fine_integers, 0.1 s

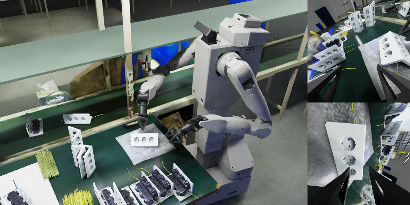R 548 46 83, 23 67 -71, 22 67 71, 48. L 445 242 126, 93 -1 -37, -14 -94 -31, 90. Camera 977 1434 1281, -28 -78 -56, -94 34 0
54793,4556,8277,4489,27490,11355,4835,44477,24176,12601,-24147,4367,-16462,8961

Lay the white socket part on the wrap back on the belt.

54522,6367,6586,4489,27568,11424,5000,44382,24151,12403,-24147,4367,-16462,8941
